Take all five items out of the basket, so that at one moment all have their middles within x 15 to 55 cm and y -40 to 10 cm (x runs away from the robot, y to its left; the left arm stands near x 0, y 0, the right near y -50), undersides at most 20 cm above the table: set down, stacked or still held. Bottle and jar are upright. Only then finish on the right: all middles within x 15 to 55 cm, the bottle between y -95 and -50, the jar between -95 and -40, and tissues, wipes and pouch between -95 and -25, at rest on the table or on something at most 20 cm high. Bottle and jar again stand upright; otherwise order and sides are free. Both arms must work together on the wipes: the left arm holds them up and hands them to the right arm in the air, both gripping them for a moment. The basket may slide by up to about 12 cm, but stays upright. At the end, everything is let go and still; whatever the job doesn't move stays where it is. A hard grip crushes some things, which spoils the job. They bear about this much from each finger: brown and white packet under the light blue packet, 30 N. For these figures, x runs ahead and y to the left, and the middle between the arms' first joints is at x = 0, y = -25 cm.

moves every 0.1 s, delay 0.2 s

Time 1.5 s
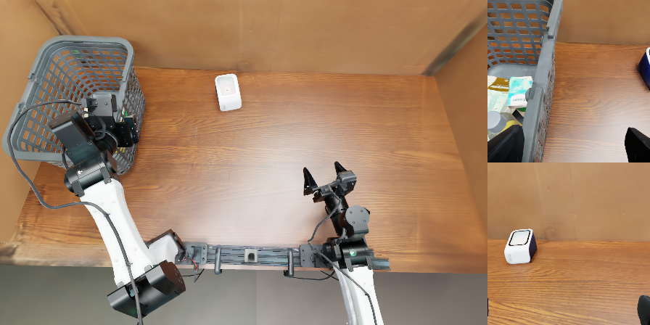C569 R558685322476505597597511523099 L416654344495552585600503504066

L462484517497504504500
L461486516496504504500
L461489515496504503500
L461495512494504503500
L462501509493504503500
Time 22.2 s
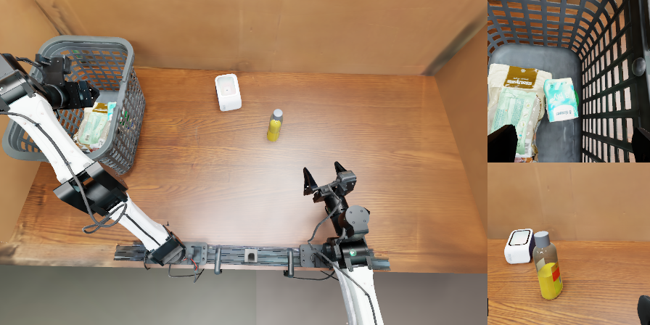C569 R558685322476505597597511523099 L384662367511576564599487498077

L495537515494500503500
L502539516494500502500
L506543512492500500500
L506543507492499499500
L505538504493499499500
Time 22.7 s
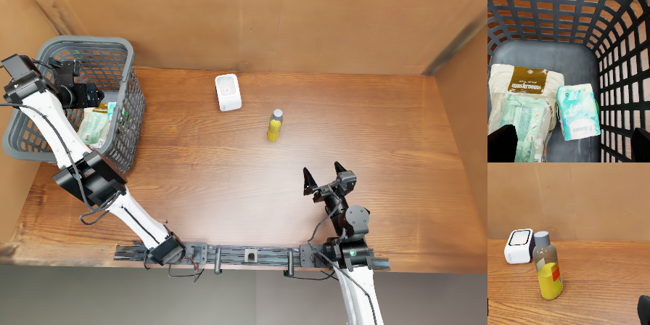C569 R558685322476505597597511523099 L381675374508579560600491499077

L504527500494499498500
L504523500495499498500
L503522501496499499500
L504523501496499499500
L505523499496500498500
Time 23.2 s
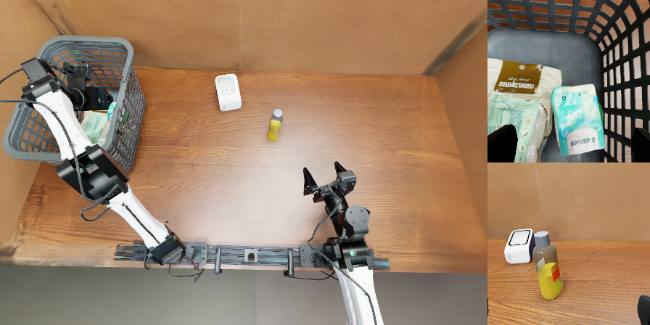C569 R558685322476505597597511523099 L382684377507582557600491499077

L505521498496500498500
L504520499496500498500
L504520499496500499500
L504520500496500499500
L504518498497500499500
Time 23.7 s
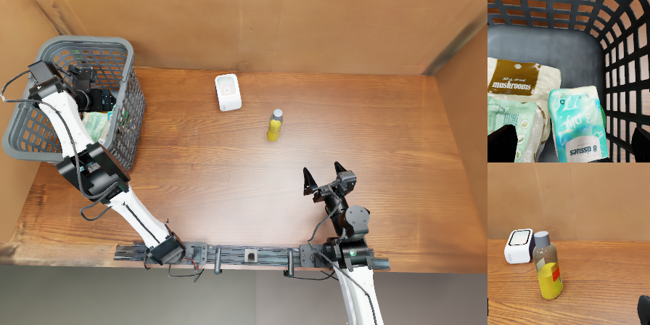C569 R558685322476505597597511523099 L383688378507583556600492499077

L503515497497499498500
L503513496497499498500
L503509496497499499500
L503509496497500499500
L503509496
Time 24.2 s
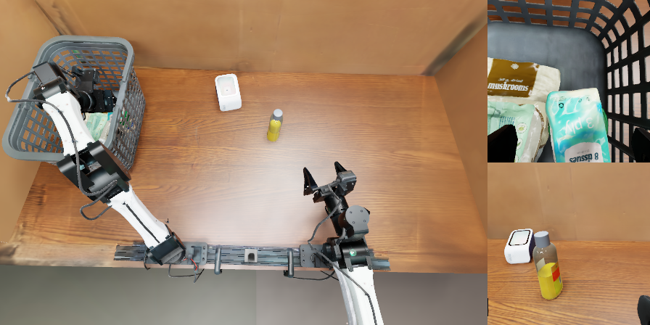C569 R558685322476505597597511523099 L383690379507583555600492500077

L503507497
L502505497
L501503499
L501500499
hold
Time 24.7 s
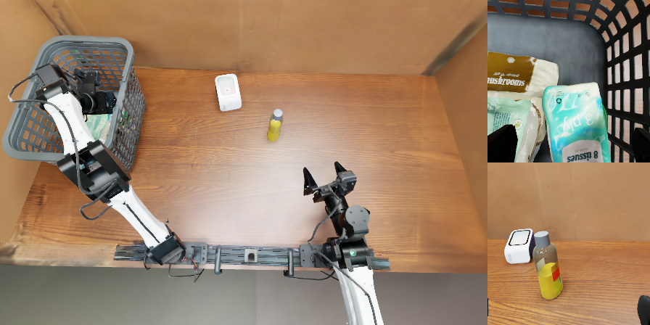C569 R558685322476505597597511523099 L384693378508584553600491500077

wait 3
L500500506
L499501511500501500500
L499510516
L498516517
L497517516
L497515513502500500500
L498515509
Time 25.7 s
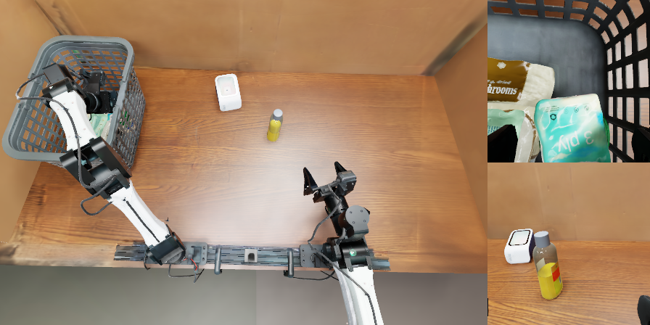C569 R558685322476505597597511523099 L385697382509585552600490498077

L499515506
L500515505
L501514505
L500513504
L500513504
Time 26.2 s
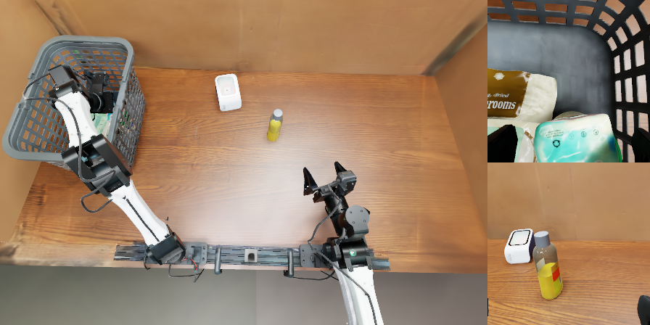C569 R558685322476505597597511523099 L384702385509584553600491498077

L500513504
L500511503
L500508502
L500506502499499499495
L499505502500499499495
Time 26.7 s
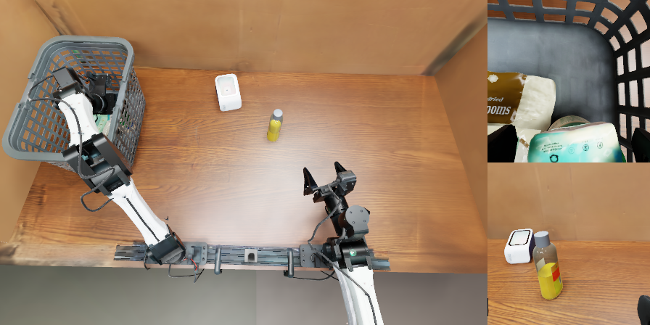C569 R558685322476505597597511523099 L385705386509584553600491497077

L499504502500499499490
L499504501500499499490
L499503501500499500490
L499502501500499500490
L500502500500500500490
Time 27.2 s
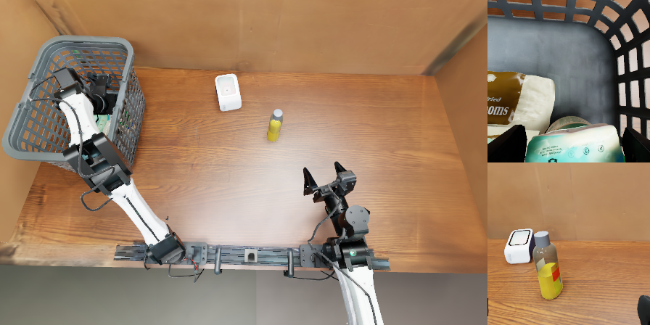C569 R558685322476505597597511523099 L385705386509584553600491498065

L500501500499500500490
L500501500499500500490
L500501500500500500490
L500501500500500500495
L500501500499500500495
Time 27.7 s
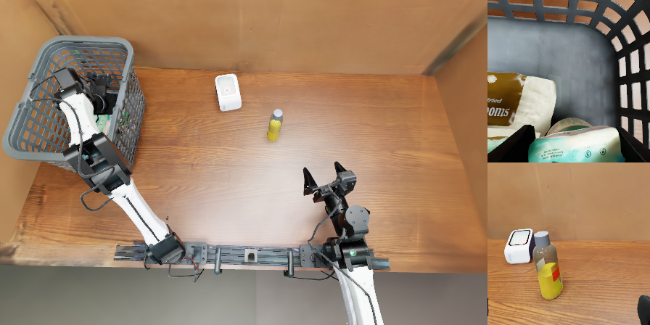C569 R558685322476505597597511523099 L384706386509584553600491498053

L500501500499500500495
L500501500500500500505
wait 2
L499489499
L498478498501500500500
L494457494504499502500
L490438493509499504500
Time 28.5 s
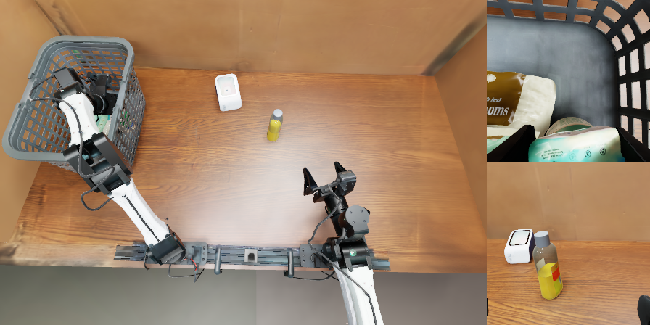C569 R558685322476505597597511523099 L385705386510585552599490499053

L489422490513499505500
L488429492513499505500
L489417489516500506500
L493410485517500507500
L497423488515501506500
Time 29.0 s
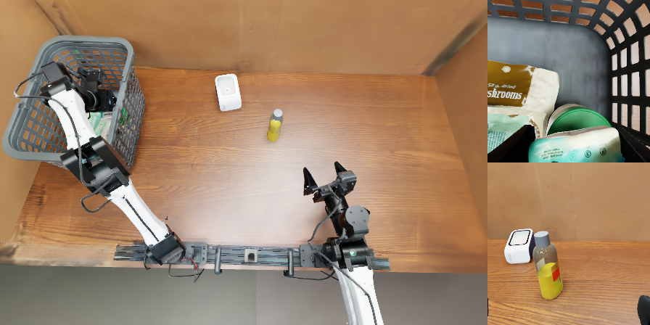C569 R558685322476505597597511523099 L383697383509585552599489501053

L497416485516501507500
L501413480516502506500
L502427483514502506500
L503420481516501508500
L514418476515502507500
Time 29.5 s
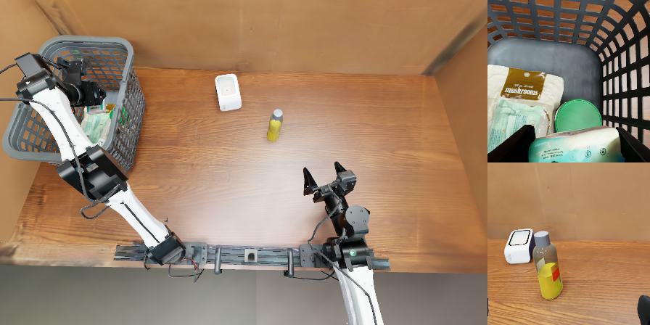C569 R558685322476505597597511523099 L381677378506580560600491502053

L514430479513502506500
L518425475514502507500
L527436474511502506500
L536444472509502505500
L541454472507502504500
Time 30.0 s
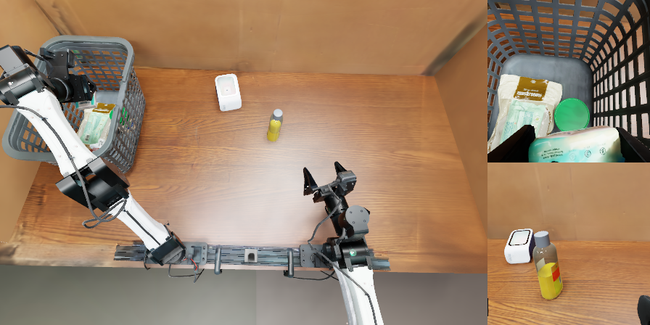C569 R558685322476505597597511523099 L384660372503574567600494502053

L545469475504502503500
L546482479502502502500
L543488480
L541492481501500502500
L540495481500499502500
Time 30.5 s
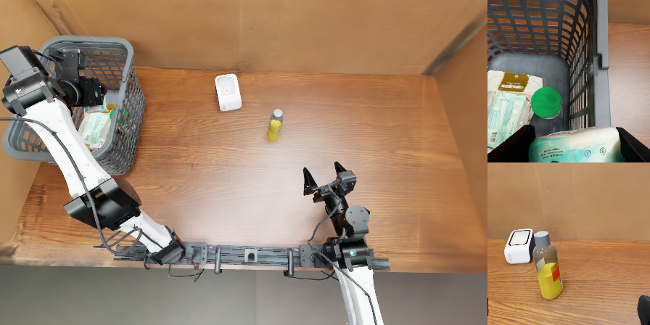C569 R558685322476505597597511523099 L399652363505574568600495498053

L539498482500499502500
L536502483500499502500
L535505484500498502500
L534507485501498502500
L532509485501498501500
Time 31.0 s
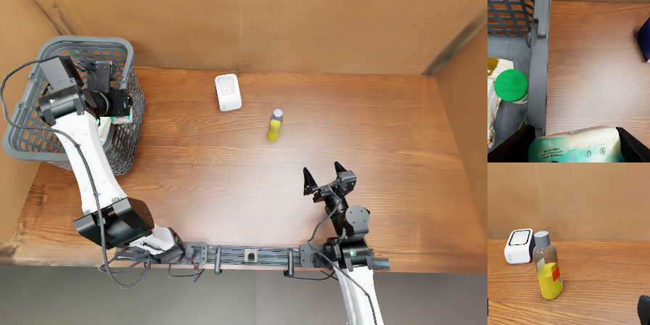C569 R558685322476505597597511523099 L416658358506578563600495496053

L530511485501497501500
L529512486500497501500
L528515487501497500500
L526517488501497500500
L525518488501497500500
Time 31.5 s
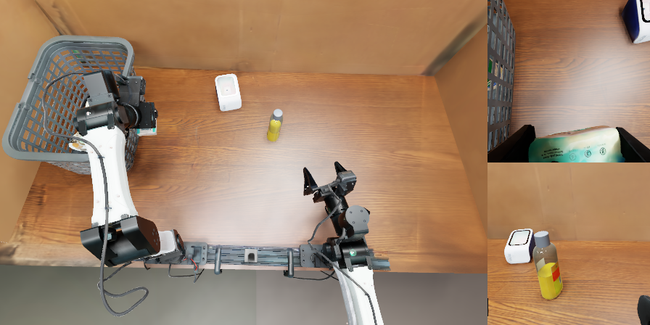C569 R558685322476505597597511523099 L430668354508581558600495494053

L524519489501497500500
L523520489502497500500
L521520489502497500500
L520522490502497500500
L519523492502496500500
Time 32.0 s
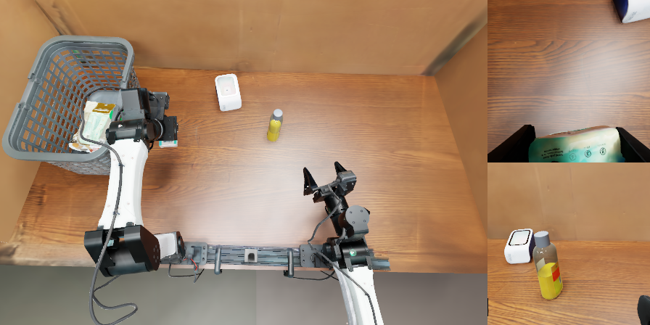C569 R558685322476505597597511523099 L442682350508584554600494494053

L518524492502496500500
L516524492503496499500
L515525493503496499500
L515525493503497499500
L514526494502497499500
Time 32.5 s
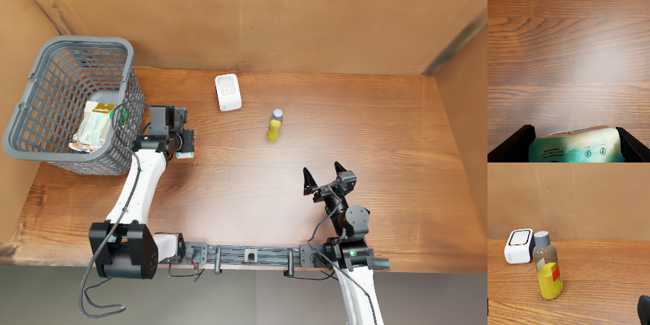C569 R558685322476505597597511523099 L452697348508585552600494495053

L513530494502497499500
L512532495501497500500
L510537494500497500500
L509536495500497500500
L507534495500497500500
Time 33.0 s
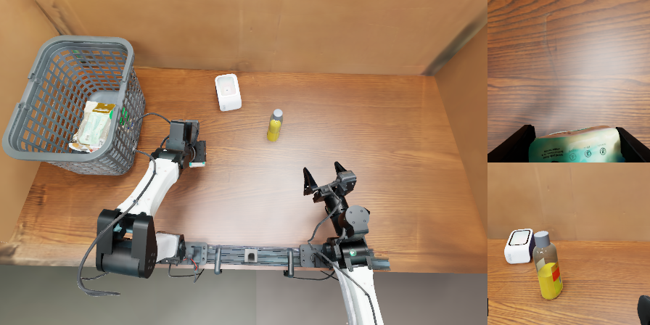C569 R558685322476505597597511523099 L459711346509584553600493495053

L504523496500497500500
L501517497501497500500
L501513499502497499500
L501514498
L500513498
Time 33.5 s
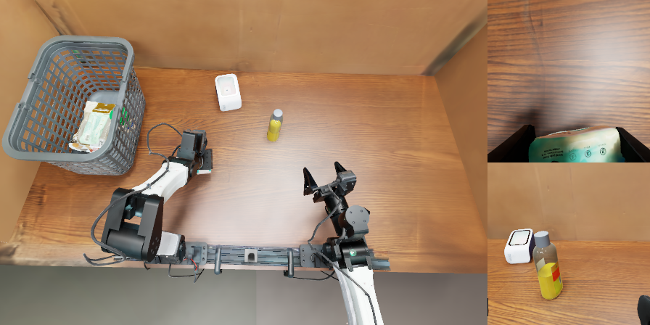C569 R558685322476505597597511523099 L463724345508585552600492497053

L499507499
L499504499
L499503500
L499504500
L499505499
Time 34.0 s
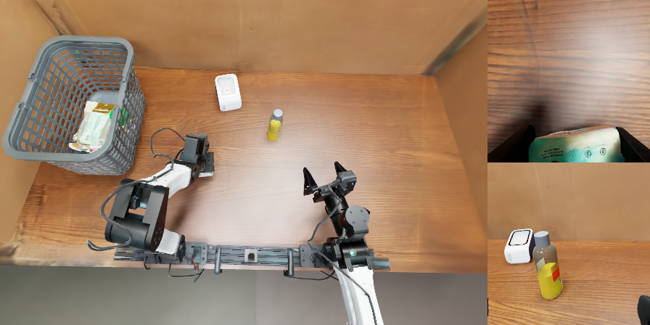C569 R558685322476505597597511523099 L463730344508586551600492498053

L499504499
L499502500
hold
L498497500
L498496500503500500522
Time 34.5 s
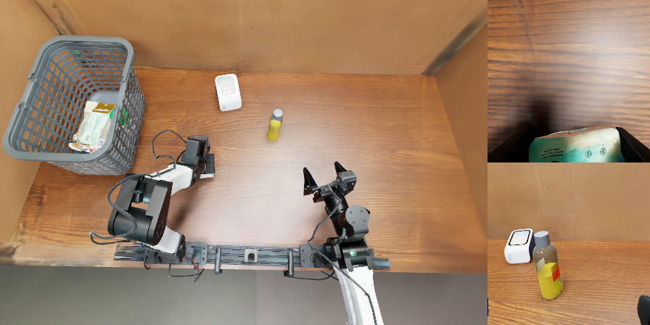C569 R558685322476505597597511523099 L463733344508586551600492498053

L498496500503500500522
L499496500502500500513
L498497499
L498496499
L499497500
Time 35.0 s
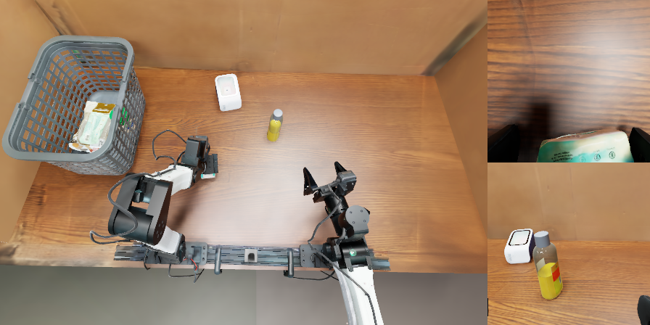C569 R558685322476505597597511523099 L464733344508585552600492498074

L500497501
L500497502
L500497501
L500497501
L500498501
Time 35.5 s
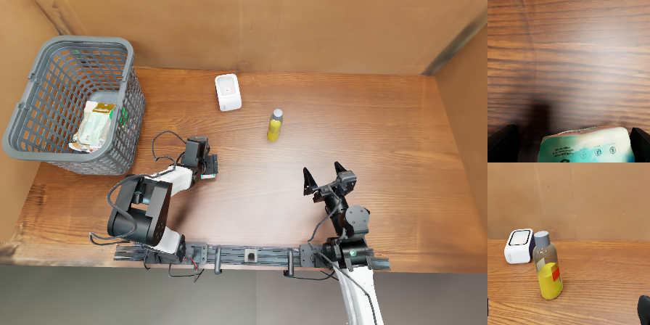C569 R558685322476505597597511523099 L463733344508585552600492498074

hold
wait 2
L500489498
L499479495
L500457498
L501441505505501500500
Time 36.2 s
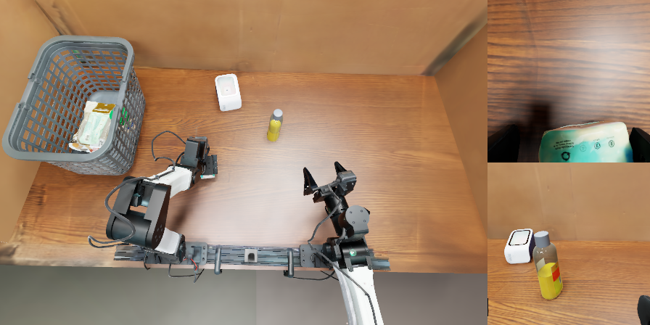C569 R558685322476505597597511523099 L463732342508586551600492498074

L502428518508501500500
L502425525510502500500
L501427527509503500500
L500430526508503500500
L495430526508503500500
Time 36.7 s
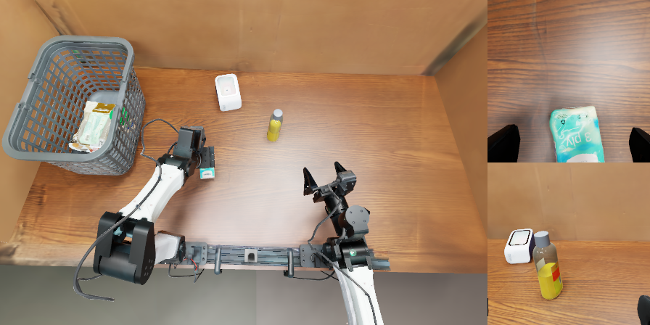C569 R558685322476505597597511523099 L463710342508585552600493497074

L491430526508503499500
L486431525508503499506
L482434524508504499506
L475442521506504499505
L470449520505505499500
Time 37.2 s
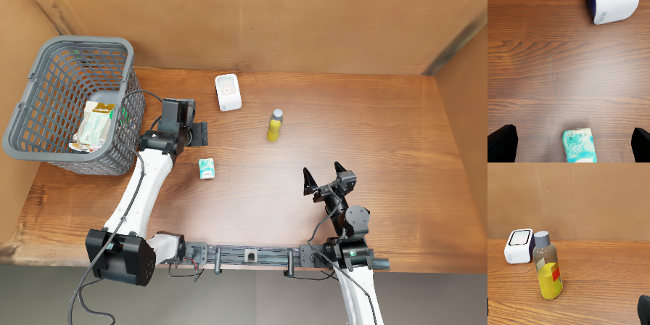C569 R558685322476505597597511523099 L458682351507580560600494495078

L463455517505505500500
L458459516505505500500
L460468512505505500505
L464475511505506499505
L468481509503506499500
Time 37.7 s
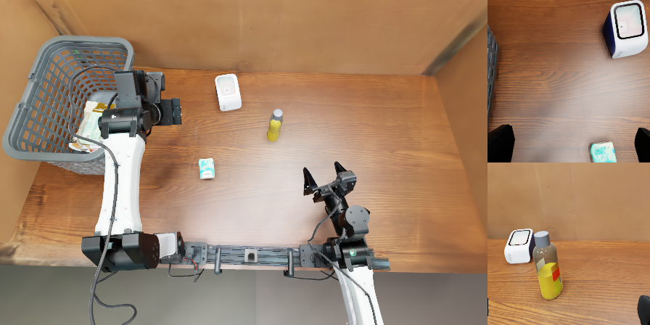C569 R558685322476505597597511523099 L443663356506577564600495497081

L467483509503506499500
L466485509504506499500
L465486508504505499500
L464489507504506499500
L463490507504506499500
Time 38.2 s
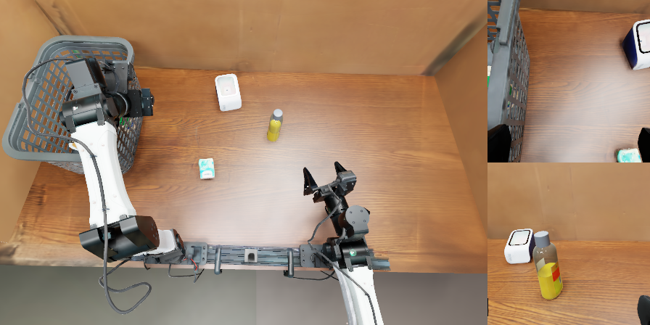C569 R558685322476505597597511523099 L424655358505574567600496497086

L463492507504506499500
L463495508504507500500
L462497508504507500500
L462499508503507500500
L462503509503508499500
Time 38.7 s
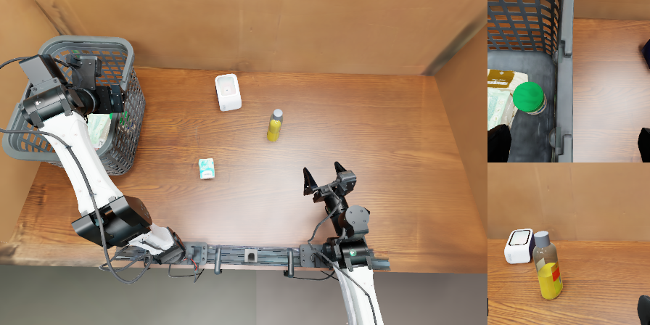C569 R558685322476505597597511523099 L406652359505572569600497496086

L461507509503509500500
L462510509504510500500
L466517511503512500500
L470522513503514500500
L473526514502515500500
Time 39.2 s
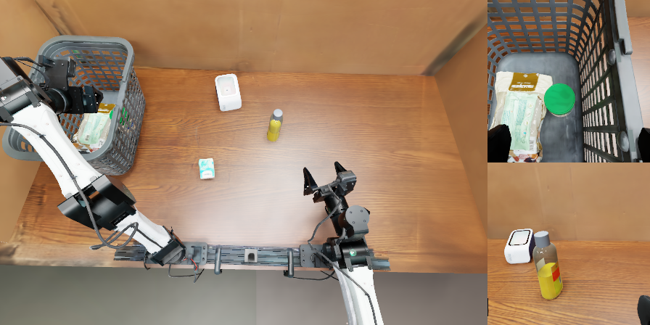C569 R558685322476505597597511523099 L388655361508572569600498491086

L480532515501516501500
L486536516501517501500
L492538516501518501500
L496540517501518501500
L500541517501517501500
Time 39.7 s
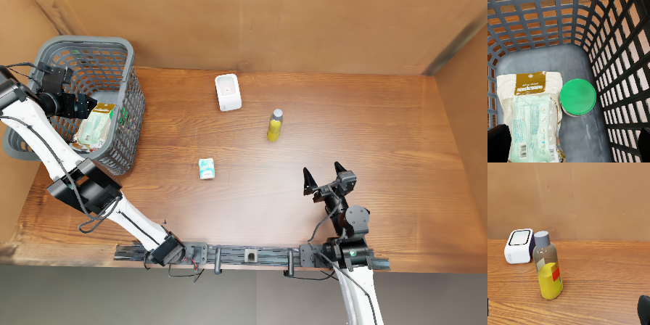C569 R558685322476505597597511523099 L379668366518574565597498476086

L504541517501517500500
L508542517501516500500
L511542518500515499500
L513540517500513498500
L511537514499511497500
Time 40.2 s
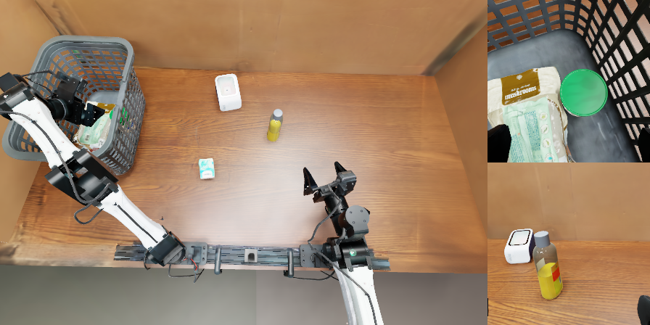C569 R558685322476505597597511523099 L379683370526577558591500459086

L508529510500508497500
L507525509500506497500
L507523509500504497500
L507524509500504496500
L507525508499504496500
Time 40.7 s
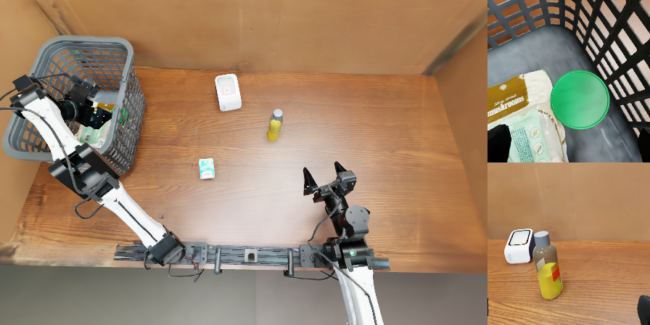C569 R558685322476505597597511523099 L381691373531578555586501450086

L506524507499503496500
L506524507499503496500
L507524506499503496500
L507523507499503496500
L506521505499502496500
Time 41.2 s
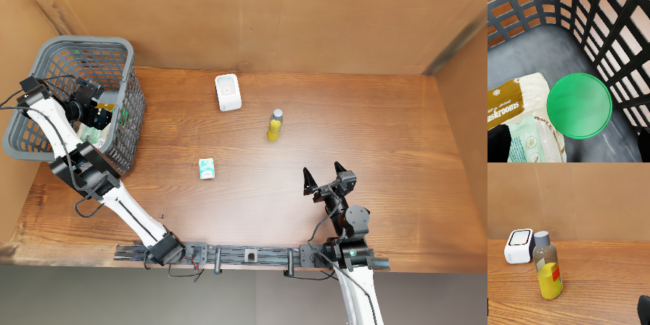C569 R558685322476505597597511523099 L382695374532578554585502447086

L505518505499502496500
L504516504499502496500
L504514504500502496500
L504514504500501496500
L504513504500501496500
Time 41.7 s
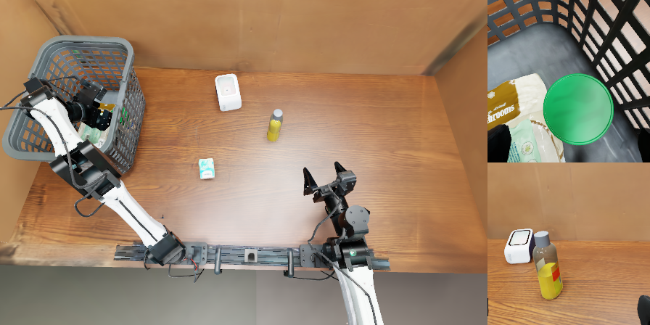C569 R558685322476505597597511523099 L383697375533578553584501446086

L504511503499501496500
L504507503500501496500
L503501502
L501496501
L500495501
